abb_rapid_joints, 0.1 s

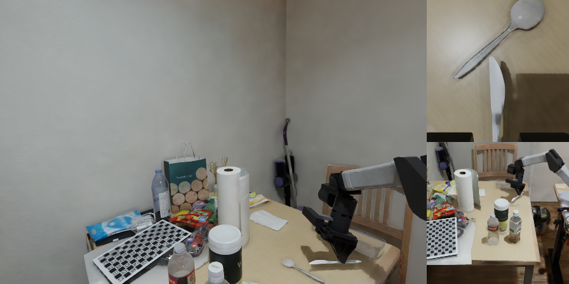R joints -30 142 118 -68 -17 -82, 404 -226 43, 12 26 -96, 79 -62 -7, 8. Camera 156 441 518, 80 -58 -14, -59 -80 -4
MoveAbsJ [-30.1,141.6,117.7,-67.6,-16.7,-81.7], vmax, fine, tool0;
g_MoveTo 7.5;

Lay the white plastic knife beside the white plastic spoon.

MoveAbsJ [-25.5,135.2,111.9,-59.7,-15.7,-61.4], vmax, fine, tool0;
g_MoveTo 0.0;
